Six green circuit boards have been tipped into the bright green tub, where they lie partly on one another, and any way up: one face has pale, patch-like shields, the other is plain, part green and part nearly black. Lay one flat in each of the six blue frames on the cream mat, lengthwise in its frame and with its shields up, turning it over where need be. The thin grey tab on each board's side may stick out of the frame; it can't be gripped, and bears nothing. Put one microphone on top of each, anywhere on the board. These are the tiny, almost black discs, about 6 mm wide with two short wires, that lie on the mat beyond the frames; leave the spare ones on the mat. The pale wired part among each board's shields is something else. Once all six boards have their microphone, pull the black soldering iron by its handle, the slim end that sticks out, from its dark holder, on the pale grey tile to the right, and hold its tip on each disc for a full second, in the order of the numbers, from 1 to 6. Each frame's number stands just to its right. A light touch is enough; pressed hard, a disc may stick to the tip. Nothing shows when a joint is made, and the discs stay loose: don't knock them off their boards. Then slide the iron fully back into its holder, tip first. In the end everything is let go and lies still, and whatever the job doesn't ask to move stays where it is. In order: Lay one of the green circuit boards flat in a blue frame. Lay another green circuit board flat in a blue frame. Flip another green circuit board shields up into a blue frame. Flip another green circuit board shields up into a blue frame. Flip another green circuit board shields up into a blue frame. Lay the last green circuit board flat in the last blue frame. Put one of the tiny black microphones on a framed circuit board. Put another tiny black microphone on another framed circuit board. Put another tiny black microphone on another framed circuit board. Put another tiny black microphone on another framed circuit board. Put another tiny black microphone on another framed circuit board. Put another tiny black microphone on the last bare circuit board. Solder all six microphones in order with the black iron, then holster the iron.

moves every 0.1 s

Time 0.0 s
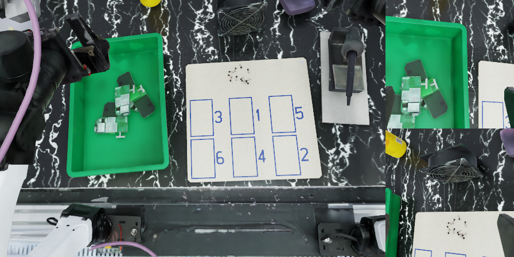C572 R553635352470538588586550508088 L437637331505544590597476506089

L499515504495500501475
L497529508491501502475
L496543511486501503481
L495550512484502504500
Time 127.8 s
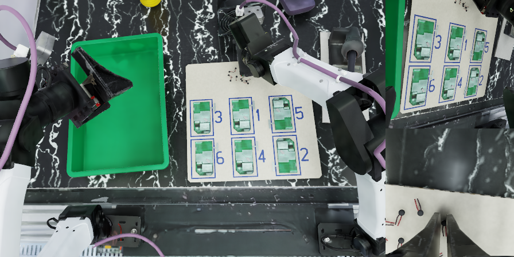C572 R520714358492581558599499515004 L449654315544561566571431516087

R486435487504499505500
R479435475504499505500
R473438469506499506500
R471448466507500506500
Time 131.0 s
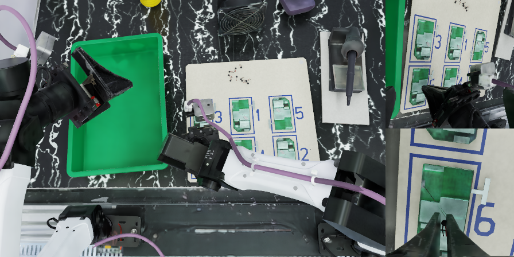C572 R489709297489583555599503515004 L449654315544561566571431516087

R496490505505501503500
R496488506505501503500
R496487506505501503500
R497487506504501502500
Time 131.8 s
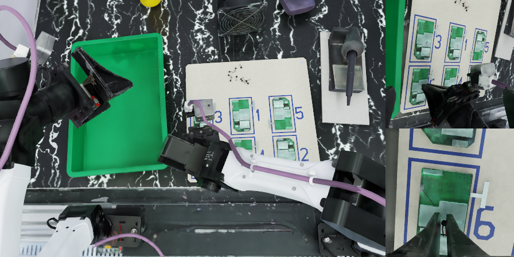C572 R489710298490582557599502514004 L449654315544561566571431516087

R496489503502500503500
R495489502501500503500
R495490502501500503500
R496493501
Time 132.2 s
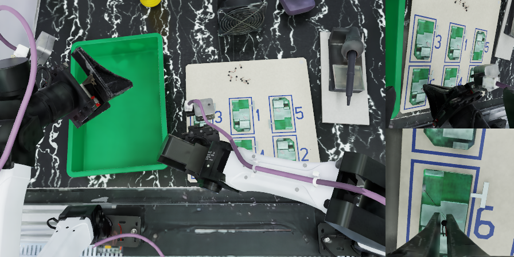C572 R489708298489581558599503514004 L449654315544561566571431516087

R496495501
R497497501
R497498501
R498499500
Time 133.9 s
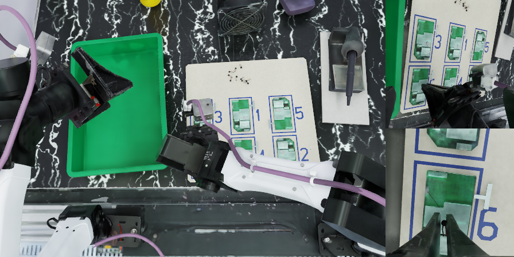C572 R489709298489581558599503514004 L449654315544561566571431516087

R504515499499500496500
R504513499499500496500
R504513499499500496500
R504513499499500496500
R504512499499500497500
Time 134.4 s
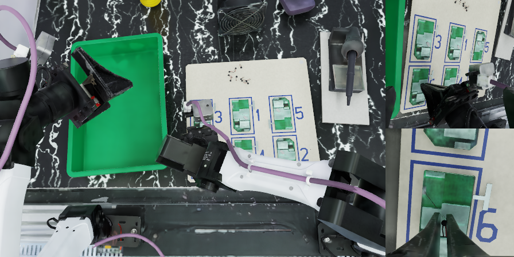C572 R489710298490581557599502514004 L449654315544561566571431516087

R503509499
R502504499
R501502500
R502502499
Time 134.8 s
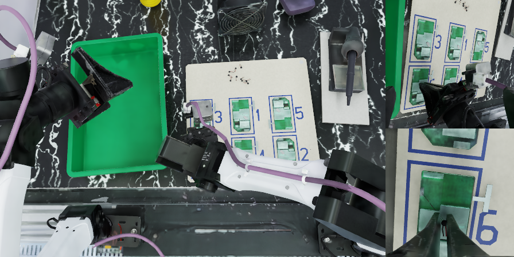C572 R489712298491582557599501514004 L449654315544561566571431516087

R502502499
R502502499
R502502499
R502502499
R502502499
R502502499
R502502499
R502502499
R502502499
R502502499
R502502499
R502502500
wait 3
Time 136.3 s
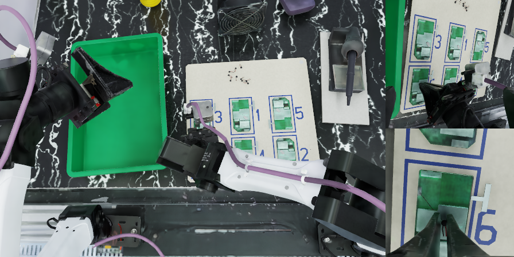C572 R489712298491582557599500514004 L449654315544561566571431516087

R500500500500500500531
R500500500500500500531
R500500500500500500524
hold
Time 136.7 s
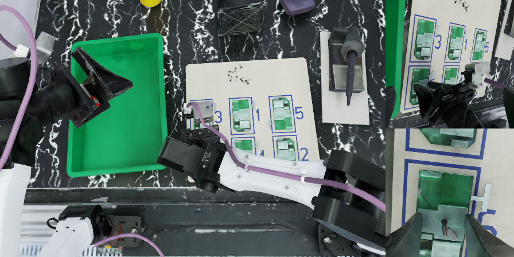C572 R489712298491582557599500514034 L449654315544561566571431516087

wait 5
R497486501501500503500
R495472503503500507500
R497455510503500508500
R499439517504500508500
R506444530503499506500
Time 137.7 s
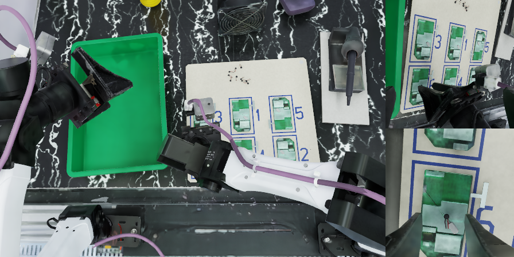C572 R489705299489580559599504514034 L449654315544561566571431516087

R511455540502499504500
R514470544
R515479543500497501500
R510479541500495502500
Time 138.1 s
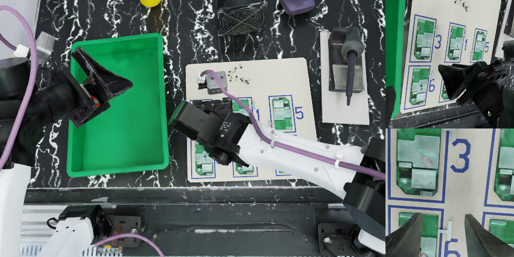C572 R497701313493580560599501510034 L449654315544561566571431516087

R505479542500494504500
R503480545501494505500
R503483547501494504500
R503486546501494504500
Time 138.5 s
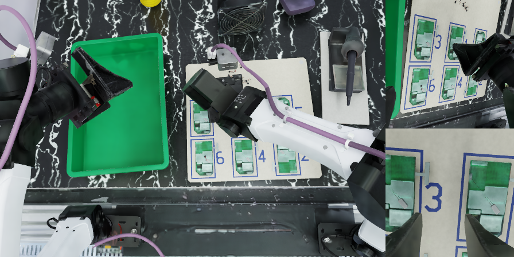C572 R503699325494580559600501510034 L449654315544561566571431516087

R503487546501494503500
R504486547501494504500
R503485548501494504500
R504488548502494504500
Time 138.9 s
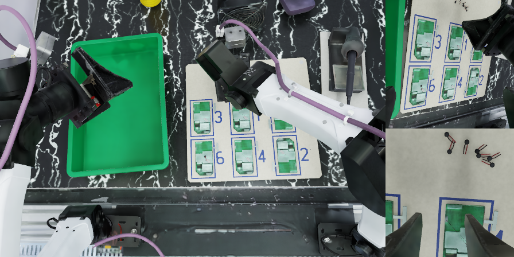C572 R508700338495581559600499510034 L449654315544561566571431516087

R504492547502494504500
R503495543502494504500
R498493533502494504500
R493497524503494505500
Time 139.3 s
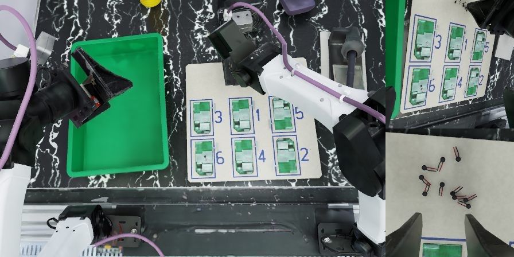C572 R513703348496582557599497510034 L449654315544561566571431516087

R489499517503495506500
R488501515503495506500
R489505513502496505500
R492505511502496505500
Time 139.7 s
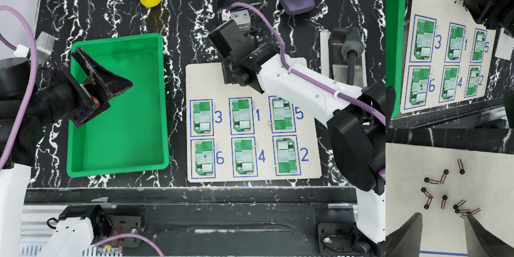C572 R512706350494581558599498512034 L449654315544561566571431516087

R493504510502497505500
R494503509502497505500
R495505507501497504500
R496507506500497503500
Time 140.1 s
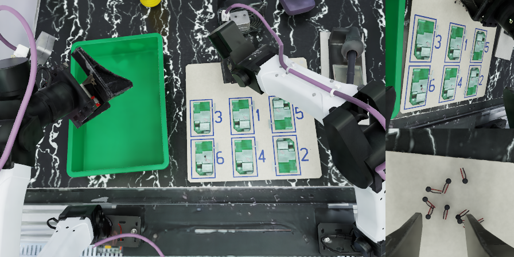C572 R511708352493580559599499512034 L449654315544561566571431516087

R497507505500497503500
R497504505500497503500
R497500505500497504500
R496498505500497504500
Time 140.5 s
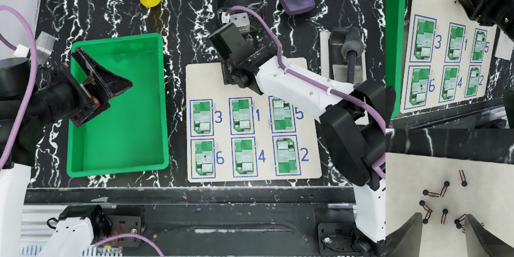C572 R512710352494580559599499512034 L449654315544561566571431516087

R495497504500497504500
R495497504500497504500
R495497503500497504500
R496497503500497503500
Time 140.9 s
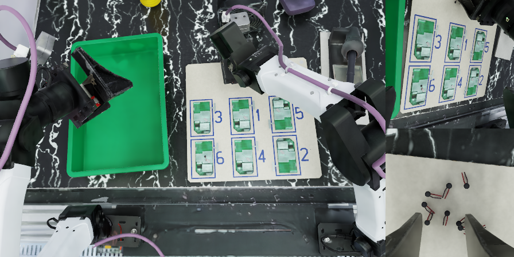C572 R511710352491580559599501514034 L449654315544561566571431516087

R497498503
R498498501
R498498501
R499498501
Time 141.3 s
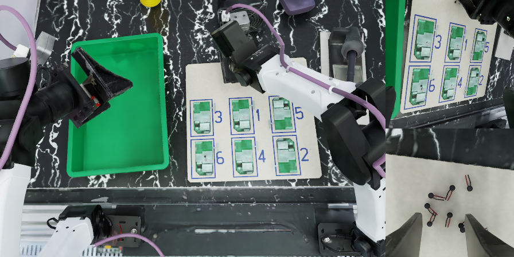C572 R510710353489580558599502516034 L449654315544561566571431516087

R500498501
R500498501
R500498501
R500498501
hold
hold
R500498501
R500498501
R500498501
R500498501
R500498501
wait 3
R501501501500501500481
R502504502500502499481
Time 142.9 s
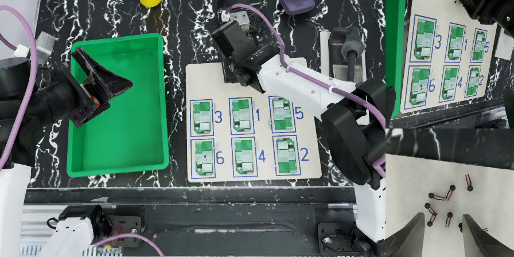C572 R510710353489580558599502516023 L449654315544561566571431516087

R503504502500502499486
R503504502
R502504502
R502504502
R502504502
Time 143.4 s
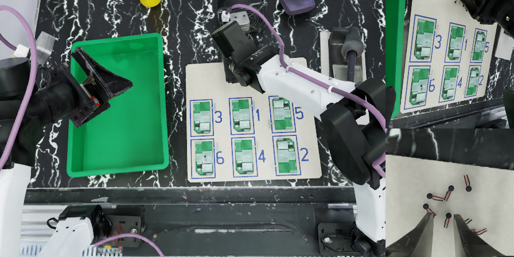C572 R511711353490581558599501515016 L449654315544561566571431516087

R502503502
R501500502
R500498502
R500498501
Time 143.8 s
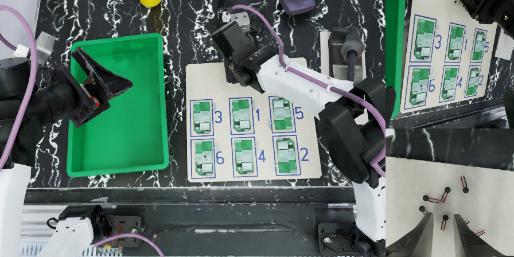C572 R511711353491581558599501514016 L449654315544561566571431516087

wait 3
R500502500
R500505499499500500500
R500508499
R501511498498500499500
R501510498
R501508498
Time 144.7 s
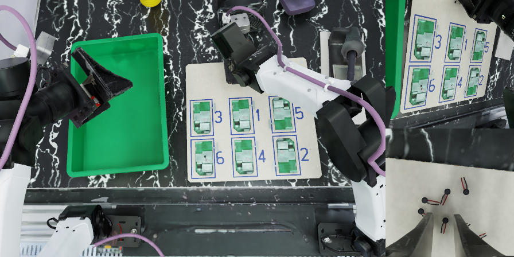C572 R511713353492581558599500514016 L449654315544561566571431516087

R500504498
R500503499
R500502499
R500502499
R500502499
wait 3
R500501499500500500490
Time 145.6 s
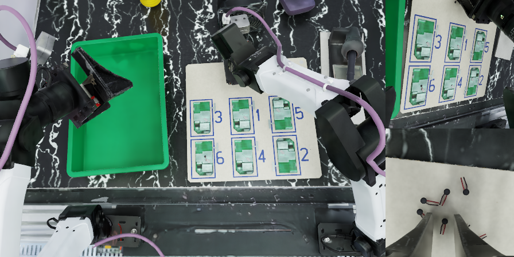C572 R511714353492582557599500514014 L449654315544561566571431516087

R500501499500500500490
R500501499500500500494
hold
hold
hold
hold
R501501498
R501501498
R501501498
R501501498
R501501498
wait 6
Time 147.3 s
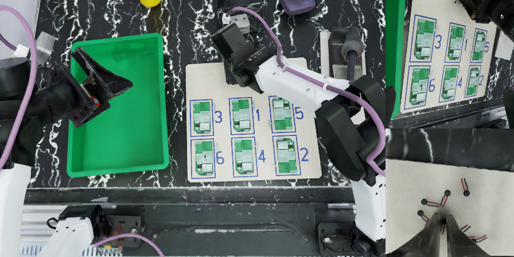C572 R511714353492581558599501514004 L449654315544561566571431516087

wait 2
R500488501502500501500
R498474503504500503500
R495456500504500504500
R491437498505500504500
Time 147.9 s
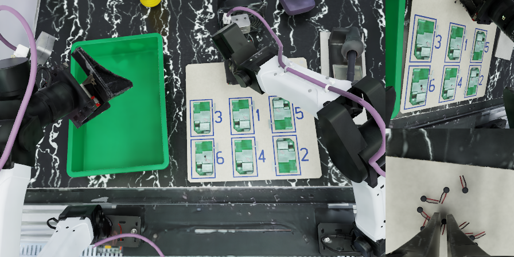C572 R512712352492581558599501513004 L449654315544561566571431516087

R481439488504500504500
R472446482504500504500
R465459476504500503500
R464472470
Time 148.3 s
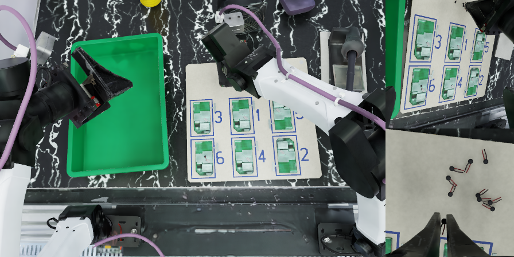C572 R505703345490581558599502515004 L449654315544561566571431516087

R466476471502501502500
R469474474503503503500
R469475474503503503500
R469475475503503504500
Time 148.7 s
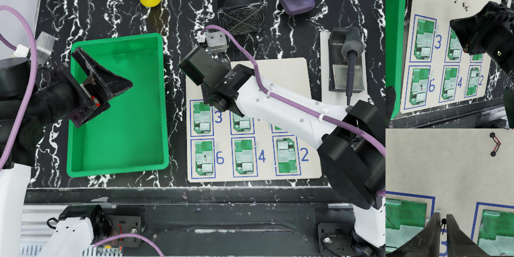C572 R497704334491582556599501515004 L449654315544561566571431516087

R470475478504503504500
R476475487504503504500
R482482495504503504500
R486488501504503504500
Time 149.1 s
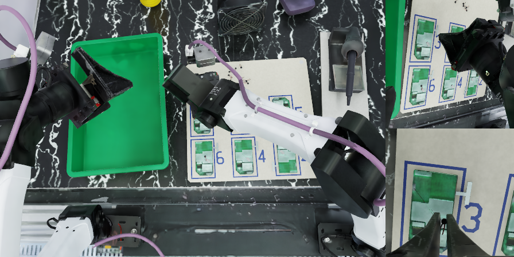C572 R491703327490582556599502515004 L449654315544561566571431516087

R489494502504503503500
R489498502504502503500
R489501501503501502500
R490504500503500502500
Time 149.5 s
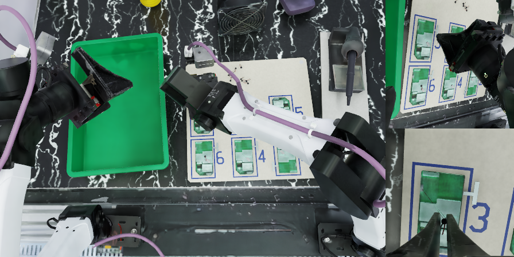C572 R489703327489581558599504513004 L449654315544561566571431516087

R492507500
R494510500
R493509500
R493508501
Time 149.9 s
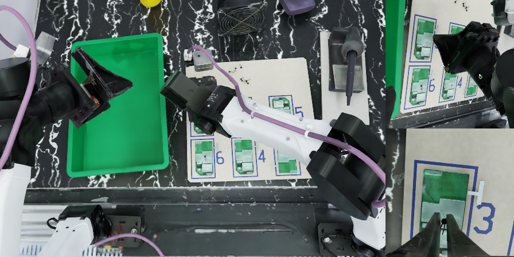C572 R488705326489580558599504513004 L449654315544561566571431516087

R494505501
R495503502
R496502502
R496502502
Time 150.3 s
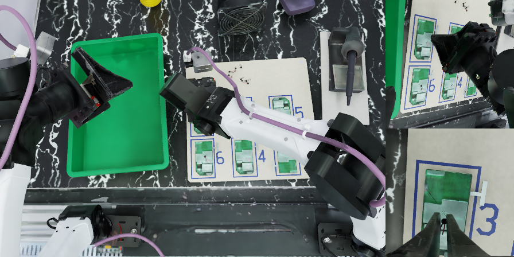C572 R488706326489580559599504513004 L449654315544561566571431516087

R496502502
R497502502
R497500501
R497497502
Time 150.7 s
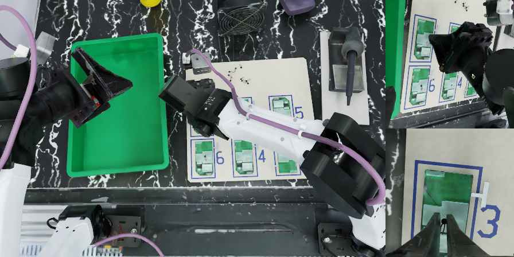C572 R488707326490580559599503513004 L449654315544561566571431516087

R497496502
R497496502
R497496502
R497496502
R497496502
R497496502
R498496502
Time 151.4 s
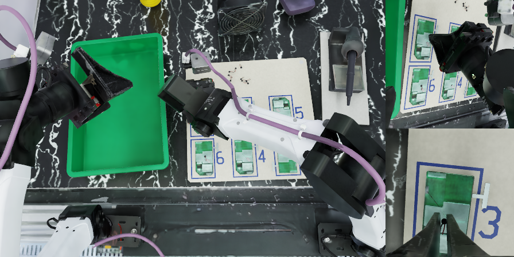C572 R487707326489580559599504513004 L449654315544561566571431516087

R499498501
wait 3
R501504499499500499500
R502508499498500498500
R502511498498500498500
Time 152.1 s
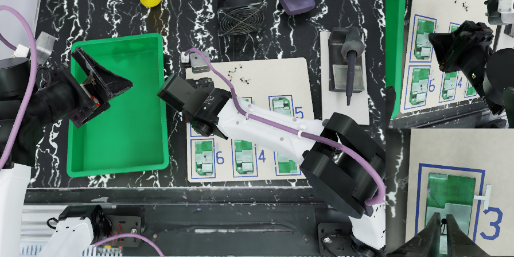C572 R487707326489580559599503513004 L449654315544561566571431516087

R503512498497500497500
R503512498497500497500
R504512498497500497500
R504511497497500497500
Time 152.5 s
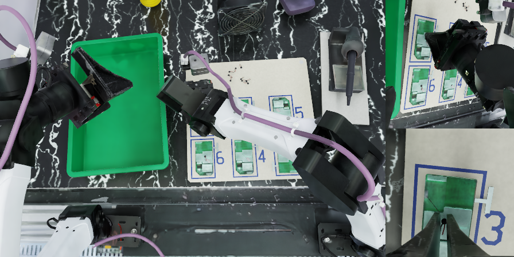C572 R487710326491581558599502513004 L449654315544561566571431516087

R504508497498500498500
R504505497
R504503497
R504503498
R504503498
R504503497
R504503497
R504503497
R504503498
R504503498
R503503497
R503503497
R503503497
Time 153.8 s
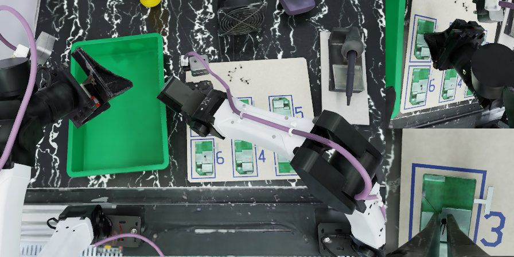C572 R488712326492581558599501513004 L449654315544561566571431516087

R503503498
R502501498
hold
hold
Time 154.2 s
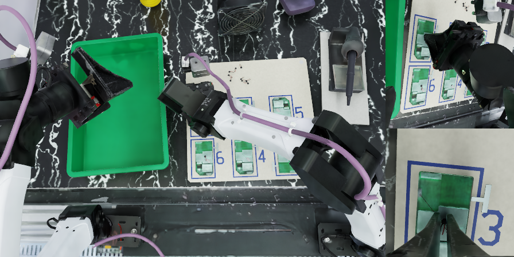C572 R488712326492582557599500513004 L449654315544561566571431516087

R500500499499500500531
R499499500500500500531
R499499500500500500523
R498499500
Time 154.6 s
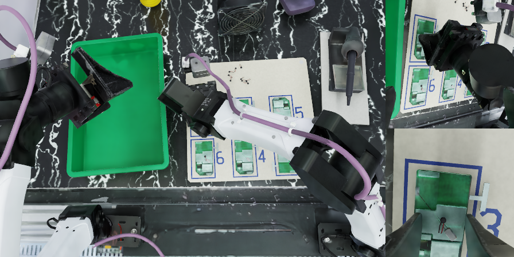C572 R489712325493582557599500513034 L449654315544561566571431516087

R498499501
R498499501
R498499501
R498498501
R498498501
R496483503502500504500
R494467505505500507500
R501452514505500507500
R507437523505500506500
R516444532504500504500
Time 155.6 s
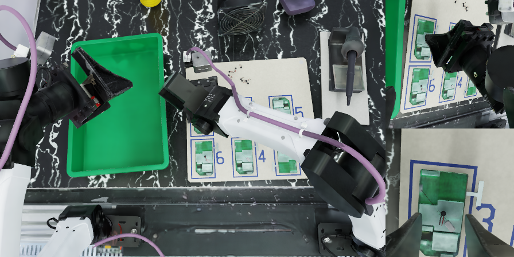C572 R489705328491581558599503512034 L449654315544561566571431516087

R524458541503500503500
R531476539
R525487527501497499500
R520490526501495499500
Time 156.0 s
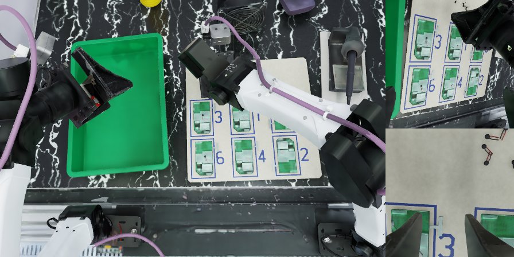C572 R499700339493581559600503508034 L449654315544561566571431516087

R518492528502495500500
R520493532502495500500
R516494531503496501500
R509502526504496502500
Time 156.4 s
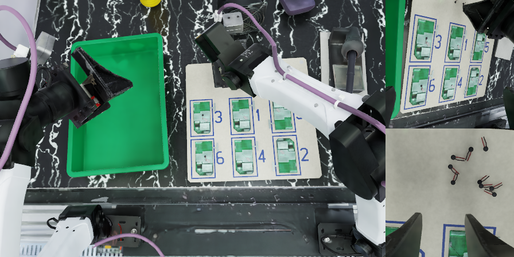C572 R507700346494582557600501509034 L449654315544561566571431516087

R499509519504496502500
R494516514503496502500
R495520509502496501500
R497521507501497500500
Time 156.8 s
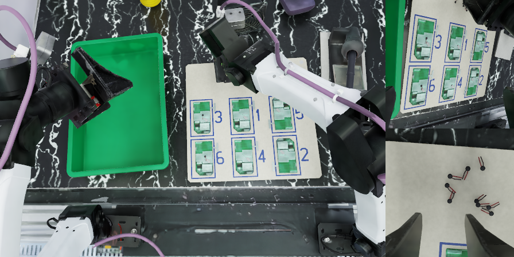C572 R507702349492581559599502510034 L449654315544561566571431516087

R499519505501497500500
R499518505501497500500
R500517505
R501517505
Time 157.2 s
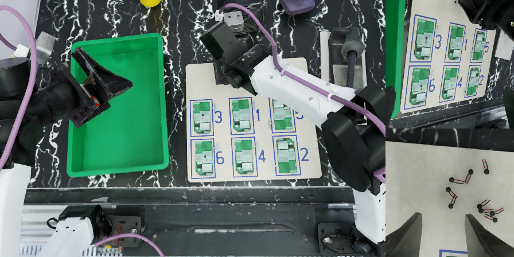C572 R506705350491580559599502512034 L449654315544561566571431516087

R502517505
R502515505
R502512504
R501510504
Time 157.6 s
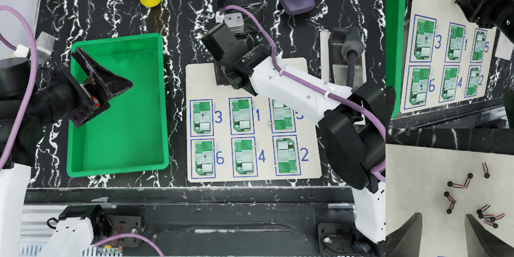C572 R507707350491580559599502512034 L449654315544561566571431516087

R501508503
R501509502
R501509502
R501508502
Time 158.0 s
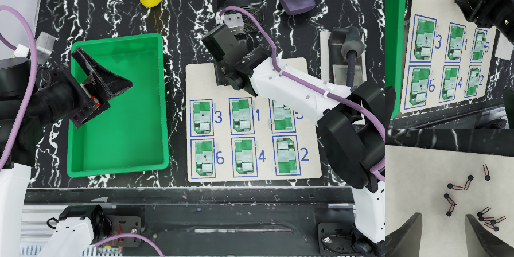C572 R507709350491580559599502513034 L449654315544561566571431516087

R501505502
hold
hold
hold
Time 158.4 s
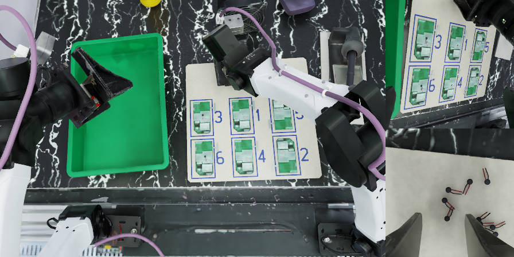C572 R507710351490580559599502513034 L449654315544561566571431516087

hold
hold
R500503498499500500481
R501506498499500499481
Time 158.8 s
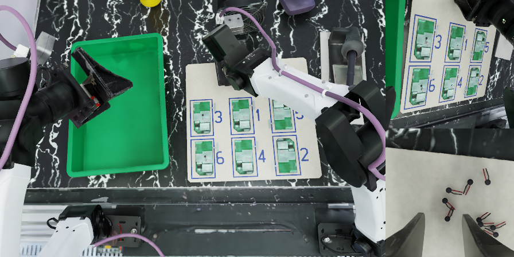C572 R507710351490580559599502513023 L449654315544561566571431516087

R501508498498501499486
R501510498
R501512498498501498500
R501511498
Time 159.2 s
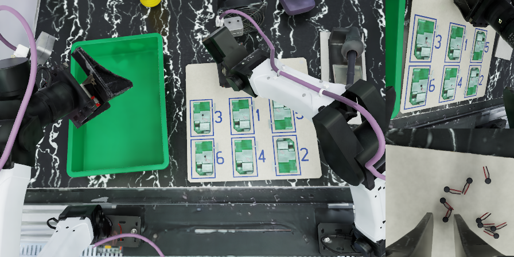C572 R507712350491581558599501513016 L449654315544561566571431516087

R501508498
R500504499
R500502499
hold
R500502500
R500503500
R500503499
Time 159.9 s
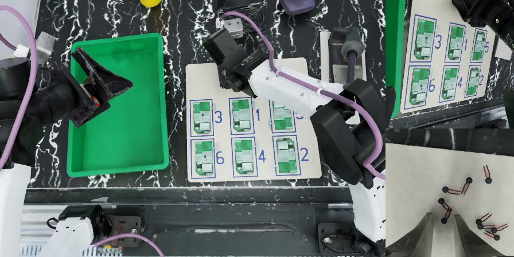C572 R507713350491581557599501513016 L449654315544561566571431516087

R500503499
R500502499
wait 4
R501502501
R501502501
R502501501
R501501500
